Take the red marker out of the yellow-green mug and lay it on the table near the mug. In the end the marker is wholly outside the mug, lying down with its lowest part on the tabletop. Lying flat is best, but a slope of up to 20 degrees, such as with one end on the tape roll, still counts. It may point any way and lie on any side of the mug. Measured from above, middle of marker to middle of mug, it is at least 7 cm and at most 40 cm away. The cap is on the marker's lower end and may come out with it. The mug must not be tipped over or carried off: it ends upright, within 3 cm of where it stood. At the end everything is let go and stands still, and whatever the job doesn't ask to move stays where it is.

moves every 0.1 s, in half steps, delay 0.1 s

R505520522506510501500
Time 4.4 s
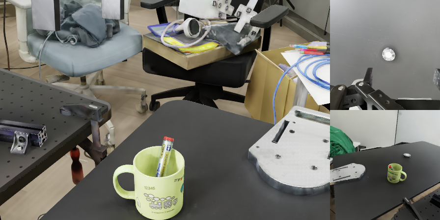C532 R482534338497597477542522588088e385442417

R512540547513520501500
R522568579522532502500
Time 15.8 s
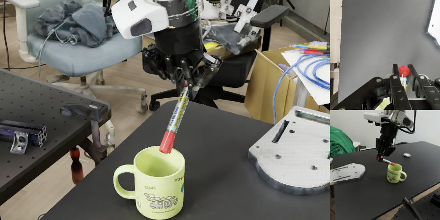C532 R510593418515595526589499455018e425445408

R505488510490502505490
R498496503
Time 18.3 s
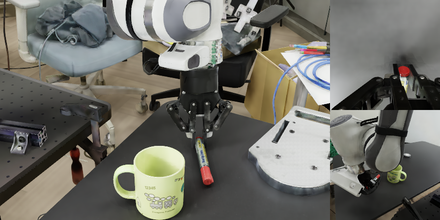C532 R517634433502597477600499506018e459473428

hold
hold
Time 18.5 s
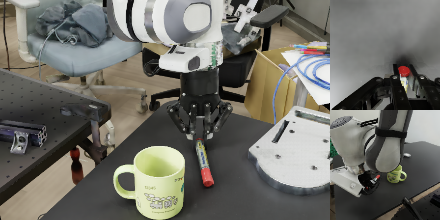C532 R517634433502597477600499506018e460474428

hold
R501500503500502500540
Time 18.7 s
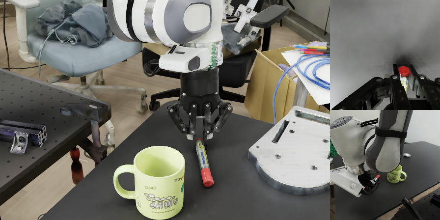C532 R517634433503597477600499506018e460474428

R499500502500500500540
R499500502500500500540
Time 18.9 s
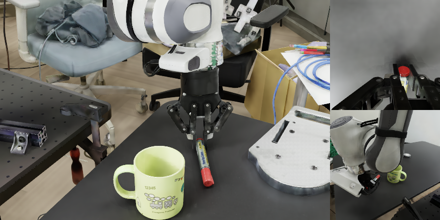C532 R518634433503597477600499506027e460474428

R500500500500500500540
R498480499500500500540
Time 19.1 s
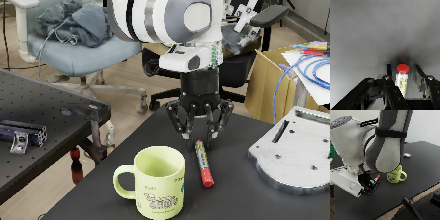C532 R518634433503597477600499506040e460474428

R499460497500500500540
R497420501500500500535
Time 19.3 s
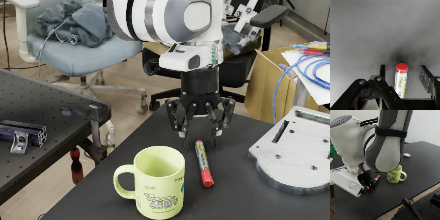C532 R518631433503597477600498506062e458471427

R495398504500500500526
R493388508499500502518
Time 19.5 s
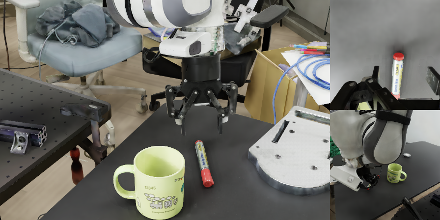C532 R518624433504597477600498506075e454466426

R491394506501500503509
R494440506
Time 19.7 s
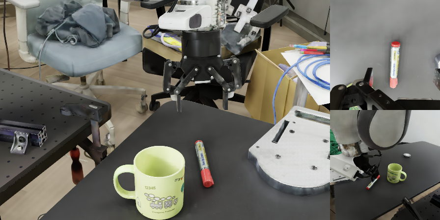C532 R518609434504597477600498506088e446458423

R493484500
R496512500
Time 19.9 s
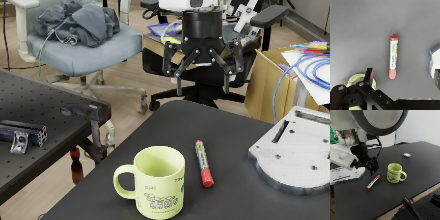C532 R518606434503597477600498506088e443456422

R499506502
R503496499
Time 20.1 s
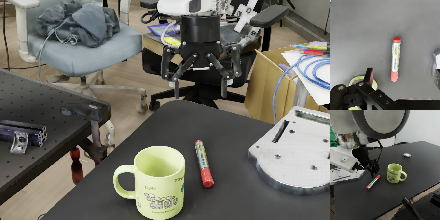C532 R517608434503597477600498506088e444457422

hold
hold
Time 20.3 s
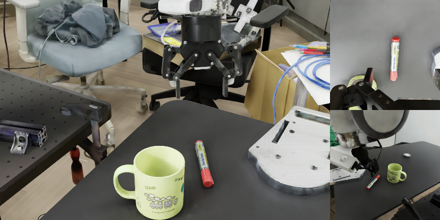C532 R517608434503597477600498506088e444457422

hold
hold
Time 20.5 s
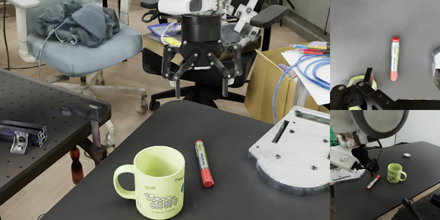C532 R517607434503597477600498506088e444456422

hold
hold
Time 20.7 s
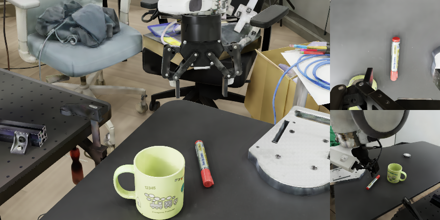C532 R517607434503597477600498506088e444456422

hold
hold
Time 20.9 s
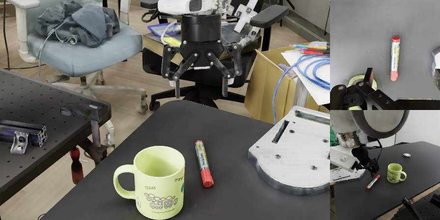C532 R517607434503597477600498506088e444456422

hold
hold
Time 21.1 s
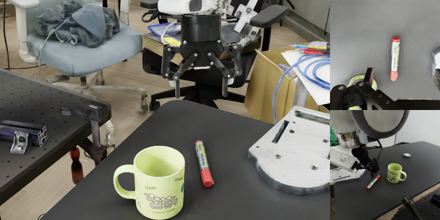C532 R517607434503597477600498506088e444456422

hold
hold
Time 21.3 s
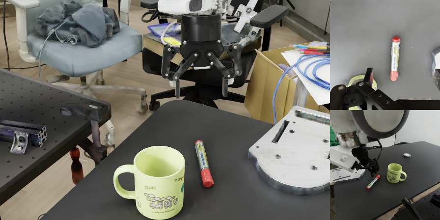C532 R517607434503597477600498506088e444456422

done
